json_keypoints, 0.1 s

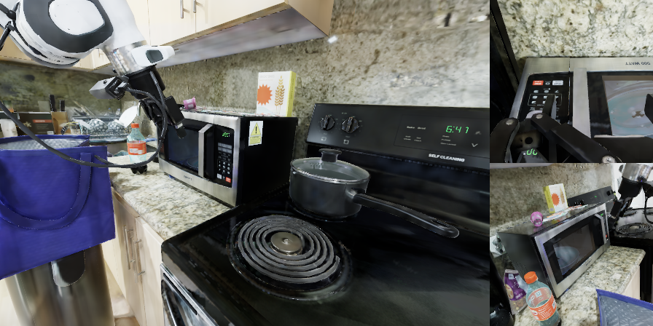R 580 39 230, 46 -1 -89, -2 100 -2, 87. Camera 318 -464 313, 71 65 -27, 68 -73 6
{"arm": {"points": [524.6, 40.6, 336.5, 580.8, -14.3, 231.2, 579.1, 92.6, 228.9]}}

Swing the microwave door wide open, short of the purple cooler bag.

{"arm": {"points": [537.3, 33.7, 334.7, 596.6, -19.9, 230.3, 594.0, 87.6, 229.0]}}
